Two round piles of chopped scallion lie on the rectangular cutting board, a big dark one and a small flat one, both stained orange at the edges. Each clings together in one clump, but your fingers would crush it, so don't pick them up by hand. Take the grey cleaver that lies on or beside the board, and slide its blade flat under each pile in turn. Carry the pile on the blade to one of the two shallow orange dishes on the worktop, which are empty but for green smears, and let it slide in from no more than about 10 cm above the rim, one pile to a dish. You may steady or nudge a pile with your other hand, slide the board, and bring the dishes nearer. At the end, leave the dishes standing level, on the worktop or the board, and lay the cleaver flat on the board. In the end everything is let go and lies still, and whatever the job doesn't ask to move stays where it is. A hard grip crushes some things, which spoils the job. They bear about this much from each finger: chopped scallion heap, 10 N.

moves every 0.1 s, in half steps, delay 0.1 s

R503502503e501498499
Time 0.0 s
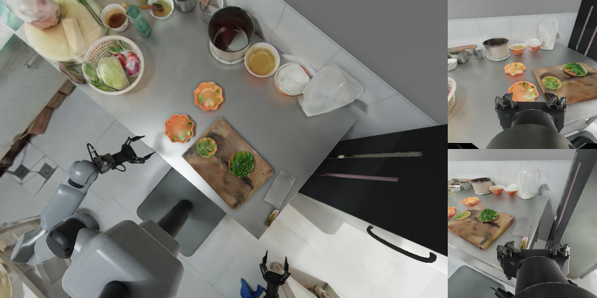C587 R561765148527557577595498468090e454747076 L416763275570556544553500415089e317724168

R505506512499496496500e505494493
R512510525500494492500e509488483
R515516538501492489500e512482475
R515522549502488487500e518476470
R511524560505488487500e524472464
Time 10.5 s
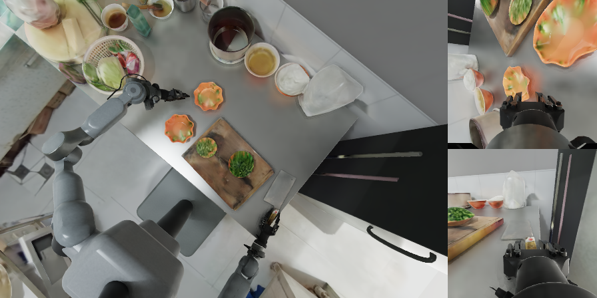C587 R571809186550527582585500448050e479738067 L455794338566574511426567493039e346721264

L518520505
R499502501 L520520507e518498511
L520522507e518494514
R501502501 L518522505
Re487508506 L518522505499498499500
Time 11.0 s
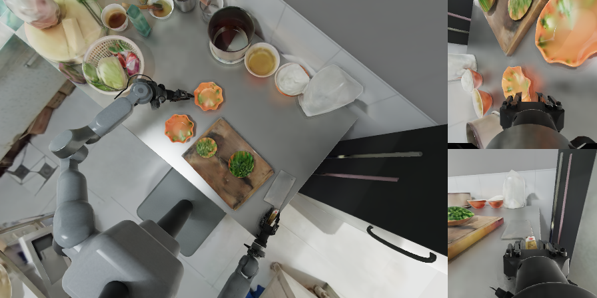C587 R571810186550527582586500448050e479739067 L460799339566574511426567493039e352722266

Re487508506 L514514503
R501502499500502500460 L511516506
R500502497499500501460 L517518506e518496511
R499502499499500501461 L521522502e521494514
R499502499500500500474 L510514502
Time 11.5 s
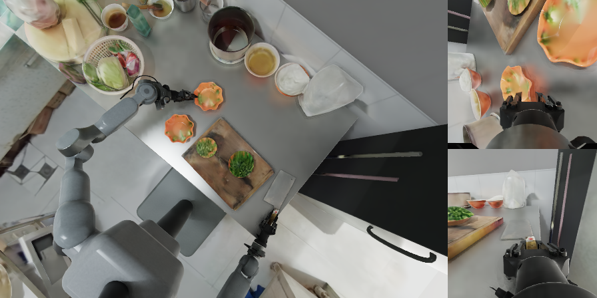C587 R571810186550527582585500448026e478740068 L464804340567574511427567492039e356724267

R499502499500500500474 L507510502
R499502499500500500474 L510510505
L508508503500500500461
L503502500500500500461
L500500503500500500474
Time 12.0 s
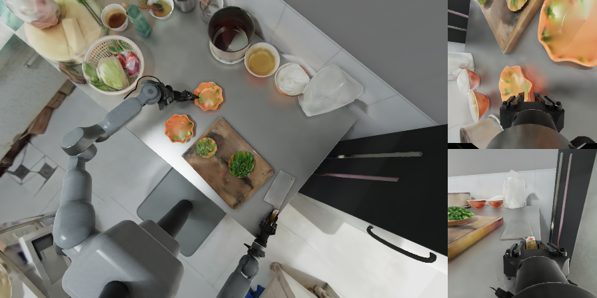C587 R571810186550527582585500448026e478740068 L466806340566574511426567492006e359724268

L501500501500500500494
hold
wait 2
R500496500
R500490500
R500478500 Le497484508
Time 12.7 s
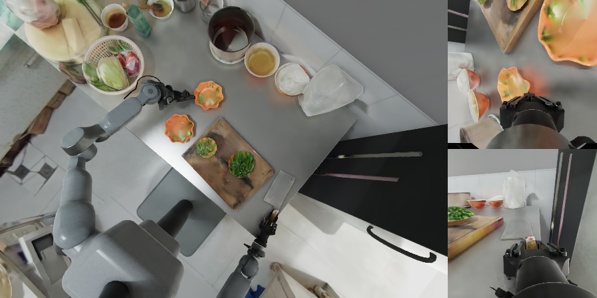C587 R571810186550528582586500448026e478739068 L466806340566574511426567492002e359724268

R501468501 Le495482510
R506462503 L494500503
R508464506
R510464508 L497498500
R508464506 L499496499
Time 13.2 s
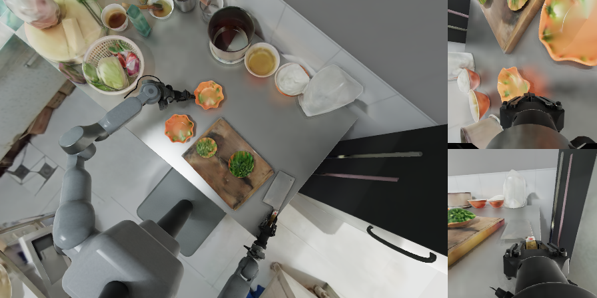C587 R570807185549530582586500448026e477737065 L466806340566574511426567492002e358722269

R510460508 L501492499
R510462508 L503492497e495482510
R508464506 L501492501e494478511
R508466506 L501492501
R508470506 L503494500
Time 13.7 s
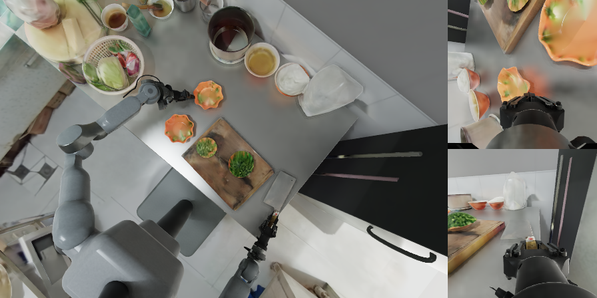C587 R570803185549529582586500448026e477735064 L466804340566574511426567492002e357720270

R510466508 L501482499
R508460506 L501468499
R507464507 L504468502
R507474507 L506478500
R508482506 L503488500
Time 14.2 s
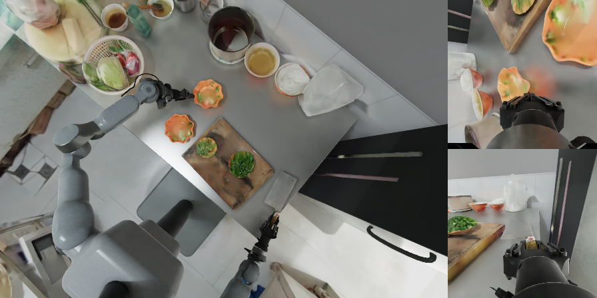C587 R570799185549529582586500448026e477734062 L466800340566574511426567492002e356718270

R508480506 L501490501e497482508
R508480506 L503492500e497482508
R505484506 L501496499
R504492504
R503494503
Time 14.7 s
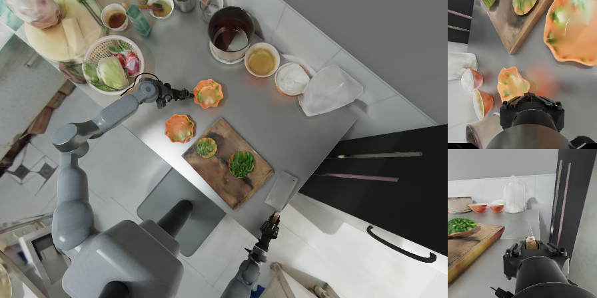C587 R571798186550528582586500448026e477734062 L466799340566574511426567492002e356716271

R503496503
hold
hold
hold
hold
